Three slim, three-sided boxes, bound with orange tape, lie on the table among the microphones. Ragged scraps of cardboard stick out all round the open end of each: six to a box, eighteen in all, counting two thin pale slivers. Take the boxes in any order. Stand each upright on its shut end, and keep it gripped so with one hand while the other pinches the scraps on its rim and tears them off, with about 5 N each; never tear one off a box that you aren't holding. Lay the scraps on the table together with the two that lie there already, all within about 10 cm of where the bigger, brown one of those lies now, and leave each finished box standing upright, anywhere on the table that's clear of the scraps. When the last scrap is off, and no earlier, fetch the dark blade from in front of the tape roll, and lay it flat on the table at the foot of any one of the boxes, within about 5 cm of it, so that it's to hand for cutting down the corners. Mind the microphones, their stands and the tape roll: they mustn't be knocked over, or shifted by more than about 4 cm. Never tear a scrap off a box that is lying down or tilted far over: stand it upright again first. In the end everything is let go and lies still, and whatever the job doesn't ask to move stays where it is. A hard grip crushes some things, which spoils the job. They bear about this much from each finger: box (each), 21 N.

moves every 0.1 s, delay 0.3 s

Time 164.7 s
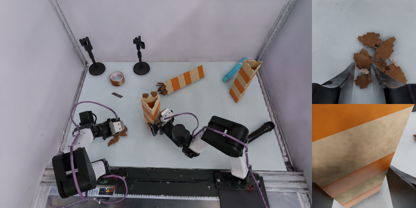C558 R489718364435504576576500565073 L440732358560565546529536411025

R505513499497500495500 L499499502
R505513499497500495500 L502485495496499499528
R505513499497500495500 L505472489491499497528
R505513499497500495500 L511447489487500495520
R505513499497500495500 L517433488484500493500
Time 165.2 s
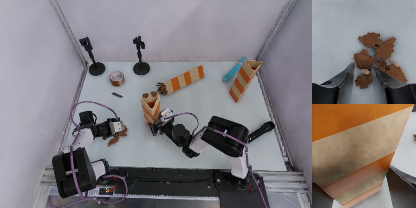C558 R489718364435504576576500565073 L440732358560565546529536411029

R505513499497500495500 L525427487480502492500
R505513499497500495500 L529428483476501490500
R505513499497500495500 L534430481471501488500
R505513499497500495500 L538431480468501487500
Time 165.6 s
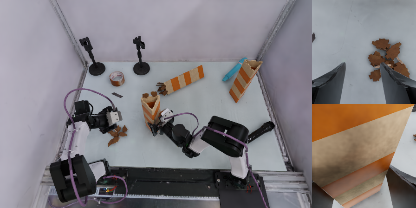C558 R489718364435504576576500565073 L442709362562565544529533410053

R505513499497500495500 L539432482469501487500
R505513499497500495500 L538432483471500488500
R505513499497500495500 L536440491478499490500
R505513499497500495500 L536447500484499493500
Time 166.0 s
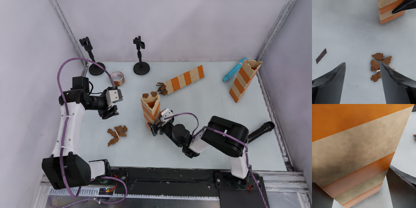C558 R489718364435504576576500565073 L452682364570565530526516405053

R505513499497500495500 L542477506488500496500
R505513499497500495500 L547502511490501499500
R505513499497500495500 L545520507492501501500
R505513499497500495500 L539522510497499502500
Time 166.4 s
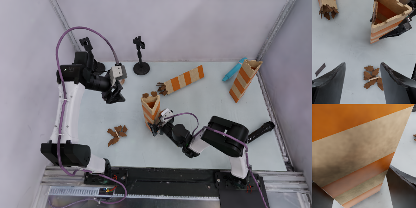C558 R489718364435504576576500565073 L464661367576561522524505403053

R505513499497500495500 L530523511499497503500
R505513499497500495500 L524521512500496503500
R505513499497500495500 L517515508501497502500
R505513499497500495500 L513511505501499501500
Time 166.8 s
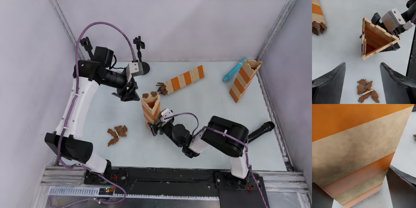C558 R489718364435504576576500565073 L479666366578562512518497402053

R505513499497500495500 L506508504
R505513499497500495500 L502506503502498502500
R505513499497500495500 L500507503501498502500
R505513499497500495500 L499507503501498503500
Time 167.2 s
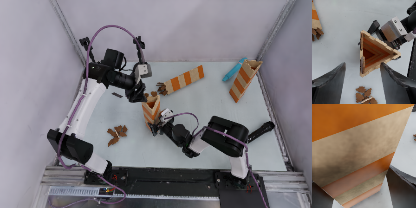C558 R489718364435504576576500565073 L484668366578561512517497402053

R505513499497500495500 L498507502501498503500
R504513499497500495500 L498506502501498503500
R505513499497500495500 L498506502501498502500
R505513499497500495500 L498503501
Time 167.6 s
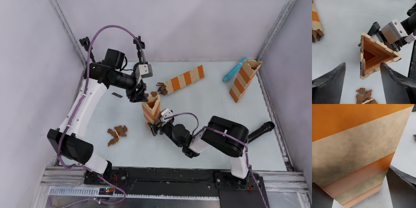C558 R489718364435504576576500565073 L485668367578561512517497402053

R505513499497500495500
R505513499497500495500 L499497500
R505513499497500495500 L500496499
R505513499497500495500 L500498499
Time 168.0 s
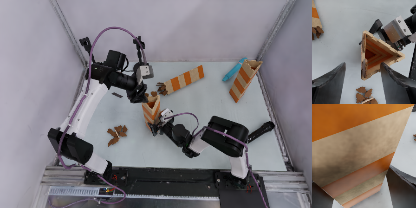C558 R489718364435504576576500565073 L485671367577563513519497402053

R505513499497500495500
R505513499497500495500
R505513499497500495500
R505513499497500495500 L500500500499501500460
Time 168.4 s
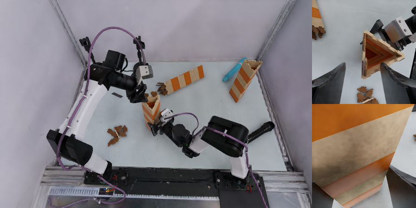C558 R489718364435504576576500565073 L484670367577562514519499402053

R505513499497500495500 L501500500499501500460
R505513499497500495500 L500500500499500500460
R504513499497500495500 L500500500499500500484
R505513499497500495500 L501500500499501500491
R505513499497500495500
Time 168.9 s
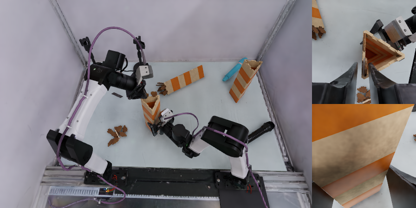C558 R489718364435504576576500565073 L484670367577562514519499402009

R505513499497500495500
R504513499497500495500
R505513499497500495500 L498498507500486500499
R505513499497500495500 L496497514500471500499
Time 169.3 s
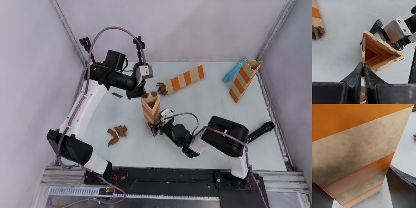C558 R489718364435505576576500565073 L484670367577563514519498402002

R505513499497500495500 L494495514501456500499
R504513499498500495500 L491494513502446500499
R504513499498500495500 L490490510501448500499
R505513499497500495500 L490486507500451499499
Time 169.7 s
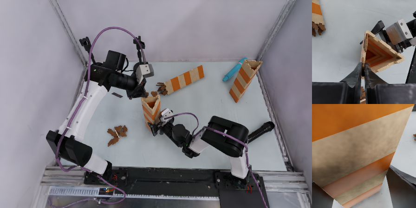C558 R489718364435505576576500565073 L484670368574564521530496405002

R505513500497500495500 L493474514501464498499
R505513500497500496500 L495464521503475497499
R505513500497501495500 L483468533507491497499
R505513500497501495500 L472486538508504498499
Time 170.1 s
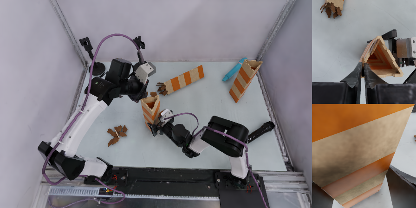C558 R488718364434504575575499566073 L484668367558566548565499424002

R505513500497501495500 L450518536509511503499
R505513500497501495500 L442533533511516505499
R505513500497501495500 L450554515512518508499
R505513500497501495500 L458559500515519509499
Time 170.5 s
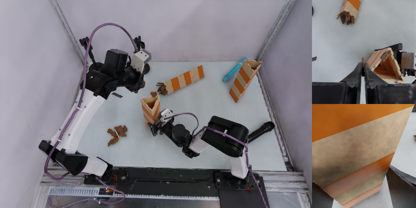C558 R488718364434504575575499566073 L477660377554561557572500431002

R505513500497500495500 L470560485519519510499
R505513500497500495500 L475557480522518510499
R505513500497500495500 L477557480523516511499
R505513500497500495500 L477560480523515513499
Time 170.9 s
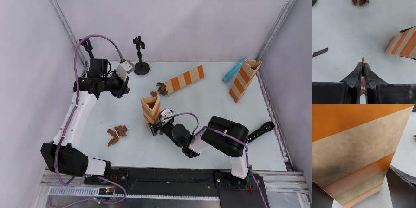C558 R488718364434504575575499566073 L461681379555566551565505424002

R505513500497500495500 L479563481522514514499
R505513500497500495500 L481565480521513514499
R505513500497500495500 L485561485518510512499
R505513500497500495500 L488557490515508510499
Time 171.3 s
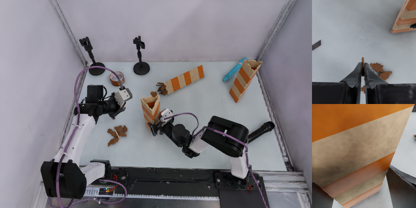C558 R488718364434504575575499566073 L453706366556566550550522416002

R505513500497500495500 L493546495510505506499
R505513500497500495500 L495538496505502503499
R505513500497500495500 L497521501505501501499
R505513500497500495500 L497510504504500500499
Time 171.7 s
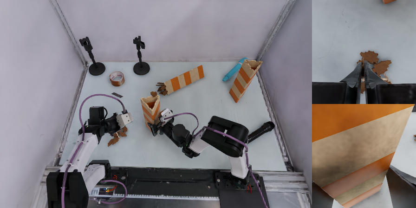C558 R488718364434504575575499566073 L449727358554567551540533414002

R505513500497500495500 L497503505505500500499
R505513500497500495500 L498502503504500500499
R505513500497500495500 L499503501
R505513500497500495500 L499504499
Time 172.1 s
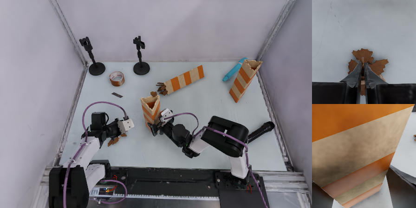C558 R488718364434504575575499566073 L449732357554567551538534414002

R505513500497500495500 L499504499
R505513500497500495500 L499502500
R505513500497500495500
R505513500497500495500
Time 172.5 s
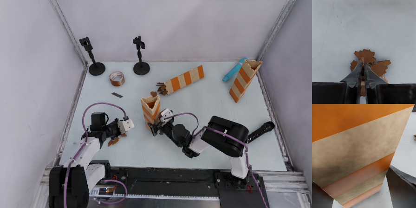C558 R488718364434504575575499566073 L448732358554566552538536415002

R505513500497500495500
R505513500497500495500
R505513500497500495500
R505513500497500495500
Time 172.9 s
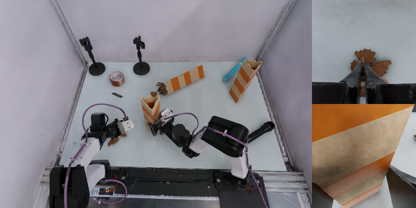C558 R488718364434504575575499566073 L448732358554565553538537415002

R505513500497500495500 L500501499499500500525
R505513500497500495500 L500501499499500500525
R505513500497500495500 L500501499499500500521
R505513500497500495500
R505513500497500495500
R505513500497500495500
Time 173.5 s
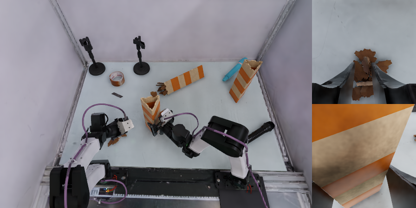C558 R488718364434504575575499566073 L448732358554565553538537415025

R505513500497500495500
R505513500497500495500 L502488492494500499528
R505513500497500495500 L503475486490501498528
R505513500497500495500 L509445490488503495520
R505513500497500495500 L514422496489506493500
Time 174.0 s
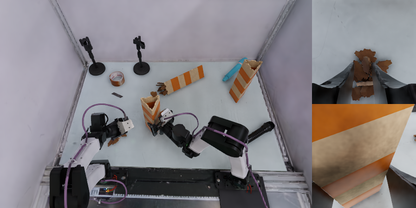C558 R488718364434504575575499566073 L448732358554566552538536415033

R505513500497500495500 L520413498486508491500
R505513500497500495500 L525416494482510489500
R505513500497500495500 L531422491476511487500
R505513500497500495500 L538424489472512486500
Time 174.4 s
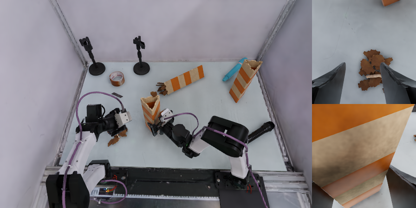C558 R488718364434504575575499566073 L449714360557566549537533413053

R505513500497500495500 L540428489472511487500
R505513500497500495500 L540430489474510488500
R505513500497500495500 L540437493480507492500
R505513500497500495500 L541445499484504495500
